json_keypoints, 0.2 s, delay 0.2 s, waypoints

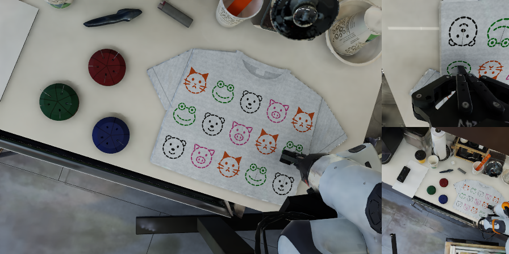R 380 -60 198, 14 -4 -99, 33 95 0, 2. Camera 439 300 1010, 1 -15 -99, 1 -99 15
{"arm": {"points": [363.8, -54.8, 317.0, 376.5, -70.5, 198.2, 383.7, -49.7, 198.3]}}

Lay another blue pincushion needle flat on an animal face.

{"arm": {"points": [362.5, -55.0, 319.1, 374.6, -70.4, 200.3, 381.6, -49.9, 200.3]}}
